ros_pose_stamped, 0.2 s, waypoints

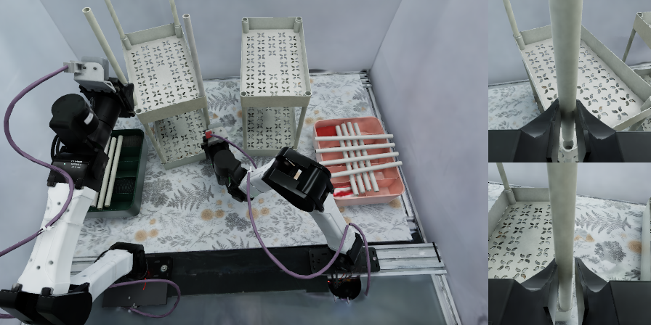R 399 82 126, 96 28 5, 28 -96 0, 14. L 348 248 410, 99 -16 1, -16 -99 -1, 14. Camera -173 -25 929, 49 0 -87, -4 -100 -2
right_pose: {position: {x: 0.3987, y: 0.0823, z: 0.1257}, orientation: {x: -0.681, y: -0.098, z: -0.719, w: 0.104}}
right_gripper: {position: 0.0142}
left_pose: {position: {x: 0.3479, y: 0.2477, z: 0.4095}, orientation: {x: 0.701, y: -0.060, z: 0.709, w: 0.055}}
left_gripper: {position: 0.0139}

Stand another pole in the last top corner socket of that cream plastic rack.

right_pose: {position: {x: 0.3980, y: 0.0833, z: 0.1276}, orientation: {x: -0.678, y: -0.096, z: -0.721, w: 0.106}}
right_gripper: {position: 0.0000}
left_pose: {position: {x: 0.3474, y: 0.2482, z: 0.4076}, orientation: {x: 0.702, y: -0.059, z: 0.707, w: 0.056}}
left_gripper: {position: 0.0000}
